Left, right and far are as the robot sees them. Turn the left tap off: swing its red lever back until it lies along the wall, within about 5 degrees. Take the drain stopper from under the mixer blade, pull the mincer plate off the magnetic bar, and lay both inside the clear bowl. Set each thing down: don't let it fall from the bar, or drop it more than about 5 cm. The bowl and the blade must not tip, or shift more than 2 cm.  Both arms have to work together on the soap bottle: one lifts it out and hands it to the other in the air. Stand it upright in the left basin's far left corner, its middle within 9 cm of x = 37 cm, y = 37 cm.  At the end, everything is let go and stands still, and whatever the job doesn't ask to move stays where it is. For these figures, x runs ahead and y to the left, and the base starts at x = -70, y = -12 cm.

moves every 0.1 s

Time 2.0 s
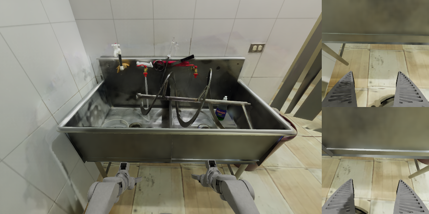C536 R566710352501583555600500499119e555609230 L454713350502585552600499497119e440609229 E500536

R500486499503499498465 L496488500504499500460 B500500503 E503499
R501471498506497495465 L493475501509498501460
R502456494508495492482 L489463501514497502460
R504447492510495490500 L487456499517496502460
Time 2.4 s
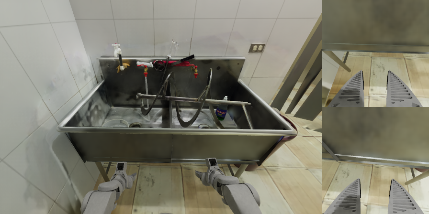C536 R566700352503579562600494502082e556608223 L452704352500579562600500499067e441608222 E500536

R503444490511495489500 L484452498518495502460
R502443490511494489500 L484452497518495502460
R503442492511494489500 L484451497518495502474
R503441493511494489500 L484450497518495502493
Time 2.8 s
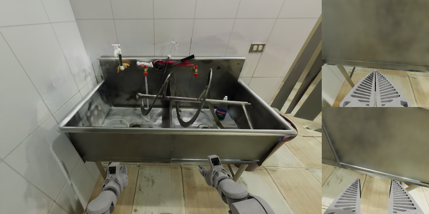C536 R567674349510566575597477508083e561604206 L445681353493557581600502507000e443602203 E500536

R502441495510492490500 L483449498518495502500
R501441496509491490500 L483449499518496502500
R500442499507488490500 L483448500517496501500
R499443501505487490500 L483447501517496500500
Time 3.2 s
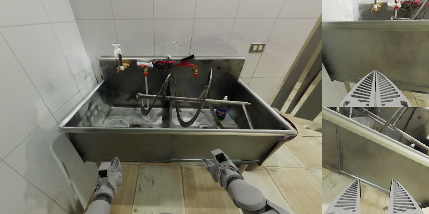C536 R567653349507556583592465516083e571600198 L440663353488538592599502512000e444598195 E500536

R502443506503485490500 L482446502516496498500
R502444510501483490500 L482446503515496497500
R501449515499482490500 L483445505514497496500
R499453517497481492500 L483445506513498495500
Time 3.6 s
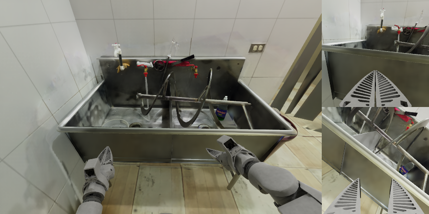C536 R568630353494556583580453538083e593598209 L432638355484517597598494518000e444595191 E500536

R500459519495481493500 L483445507511499494500
R500463521494482493500 L483445507510499493500
R500466522493483493500 L484446508509500492500
R503467523493483493500 L484447509508500491500e490499500
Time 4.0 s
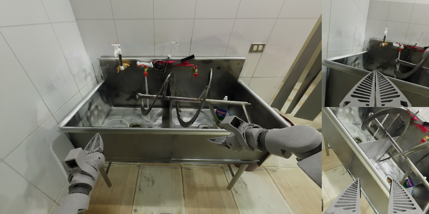C536 R567618359478565572563453562083e613592233 L425617358484505599597481517000e443594190 E500536

R505466524493483493500 L484447511507501491500e488500502
R505466524494483493500 L483446512506502491500
R506464525494483492500 L485445513506503489500
R505464525494483493500 L486445514505503489500
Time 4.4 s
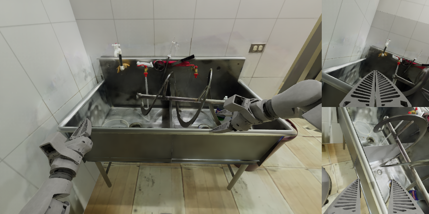C536 R567608366467576557542458580083e625576254 L417597362486500599593466513000e438595192 E500536

R506462526494484493500 L486445514505503489500
R507459526494484493500 L486444514505503489500
R508464522499491496500 L493465509503502494500
R507471517504497499500 L501486505
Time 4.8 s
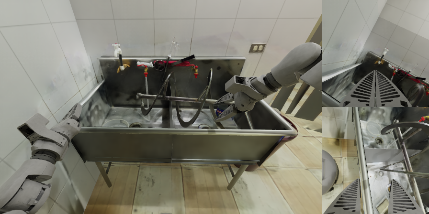C536 R568598373464582545525462589083e629561268 L412581366488497599589455509000e435597197 E500536

R501492504 L501498501
hold
hold
hold
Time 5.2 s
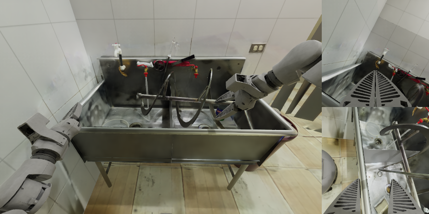C536 R568597374464581546524461589083e629561268 L412580366488497599589455509000e435597197 E500536

hold
hold
hold
hold
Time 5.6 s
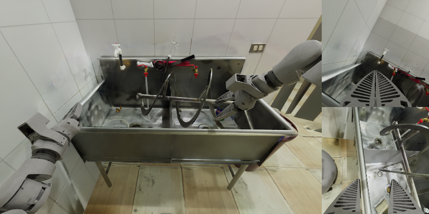C536 R568597374464581546524461589083e629561268 L412580366489496599589455509000e435597197 E500536

hold
hold
hold
hold
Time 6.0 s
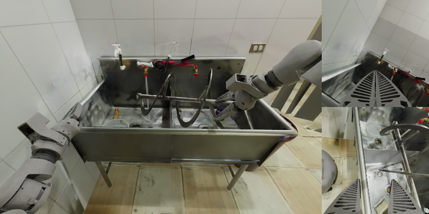C536 R568597374464581546524461589083e629561268 L412580366488496599589455509000e435597197 E500536

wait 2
B505498499
B509496499
B513494499
B517492499
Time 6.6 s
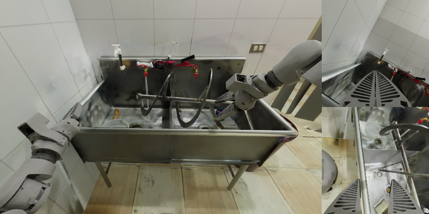C536 R568597374464581546524461589083e629561268 L412580366488496599589455509000e435597197 E500536

B519490499
B519489499
B520489499
B520489499
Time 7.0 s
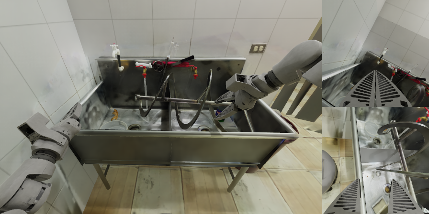C535 R563593377464581546524461589083e624557272 L407577369488496599589455509000e430594200 E500536

B520489499
B520489499
B520489499
B519489499
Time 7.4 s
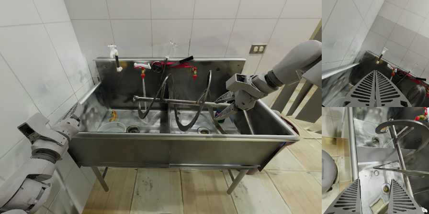C537 R567598373464581546524461589083e628562267 L411582365489496599589455509000e434599196 E500536

B519489498
B519489498
B520489498
B520489499
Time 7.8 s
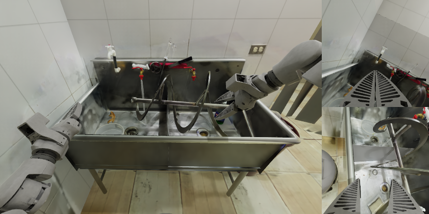C535 R564591375464581546524461589083e625555270 L408575367488496599589455509000e431592198 E500536

B520489499
B520489499
B520489499
B520489499
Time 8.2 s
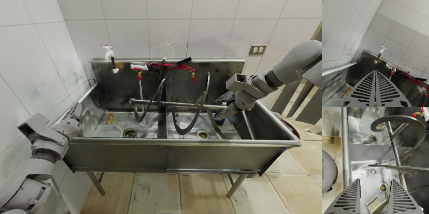C535 R567596375464581546524461589083e627560270 L411579367488496599589455509000e434596198 E500536

B520489498
B520489498
B519489498
B519489499
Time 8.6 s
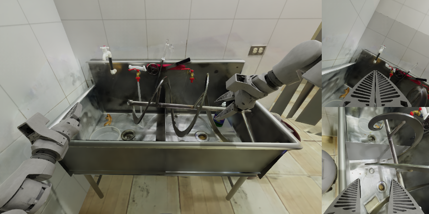C536 R568597376463581545523461589083e629561270 L412581367488496599589455509000e435598198 E500536

B519489499
B519489499
B520489499
B520489498
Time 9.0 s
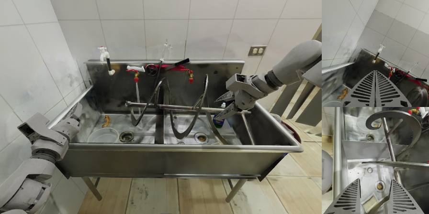C536 R570594372464581546524461589083e630558267 L414578365489496599589455508000e436595196 E500536

B520489498
B520489499
B520489499
B520489499
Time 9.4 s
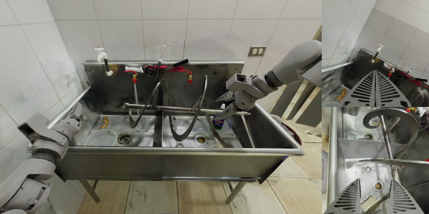C536 R566598374463581546524461589083e627562269 L411581366488496599589455509000e434599197 E500536

B520489498
B520489498
B520489499
B519489499
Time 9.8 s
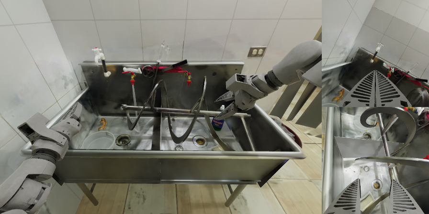C536 R568595375464581546524461589083e629559270 L412579368489496599589455508000e434596199 E500536

B519489499
B519489498
B520489498
B520489499
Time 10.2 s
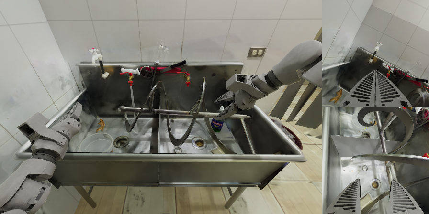C536 R568595372464581546525461589083e628560266 L412579366489496599589455508000e433596196 E500536

B520489499
B520489499
B520489498
B520489498
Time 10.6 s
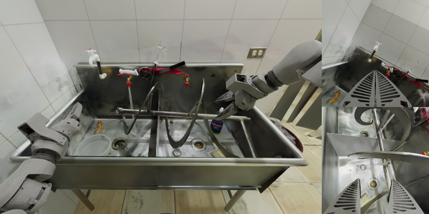C536 R568595377464581546524461589083e629559272 L412579369488496599589455509000e435596200 E500536

B520489499
B520489499
B519489499
B519489498
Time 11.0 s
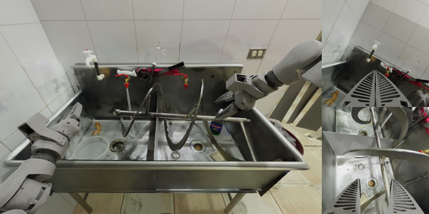C536 R569592375464581546524461589083e629556269 L413576367488496599589455509000e435593198 E500536

B519489498
B520489498
B520489499
B520489499
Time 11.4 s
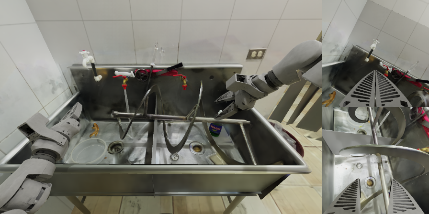C536 R568595373464581546525461589083e628559267 L412578367489496599589455508000e433595197 E500536

B520489499
B520489499
B520489499
B520489499
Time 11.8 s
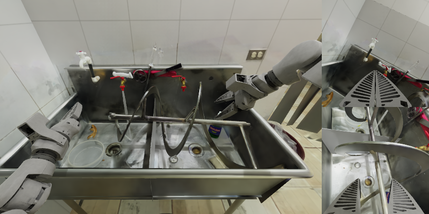C536 R561594374464581546524461589083e621558269 L405578367489496599589455508000e427595198 E500536

B520489498
B519489498
B519489498
B519489499
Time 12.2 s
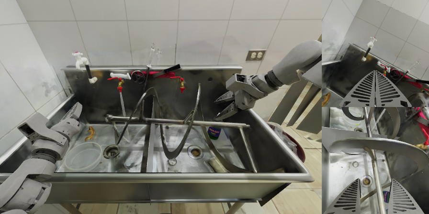C536 R565595375464581546525461588083e624559269 L409579370490496599589455507000e429596200 E500536

B520489499
B520489499
B520489499
B520489498
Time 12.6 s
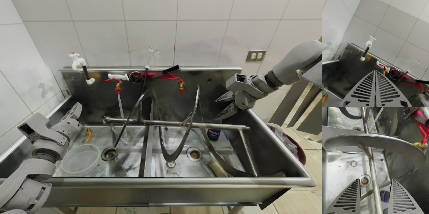C536 R567595373464581546524461589083e628559268 L411578366488496599589455509000e434596196 E500536

B520489498
B520489499
B520489499
B520489499
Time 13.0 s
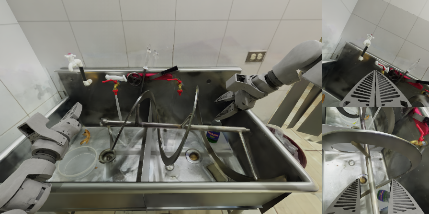C536 R566595372464581546525461588083e625560266 L410579366490496599589455507000e431596197 E500536

B520489499
B519490499
B519490498
B519490498
